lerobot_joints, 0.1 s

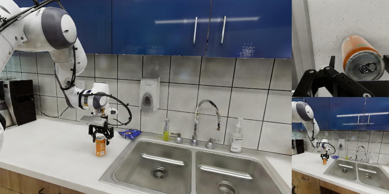R joints 12 39 -5 -103 6 142 3, 642 86 72, -1 0 -100, 1 100 0, 80. Camera -95 -365 516, 95 26 -19, 27 -96 4
{"j1.pos": 12.4, "j2.pos": 39.4, "j3.pos": -5.0, "j4.pos": -103.4, "j5.pos": 5.6, "j6.pos": 141.9, "j7.pos": 2.5, "grip.pos": 93}

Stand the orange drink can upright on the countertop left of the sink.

{"j1.pos": 13.0, "j2.pos": 37.1, "j3.pos": -5.3, "j4.pos": -104.6, "j5.pos": 5.2, "j6.pos": 141.2, "j7.pos": 3.1, "grip.pos": 100}
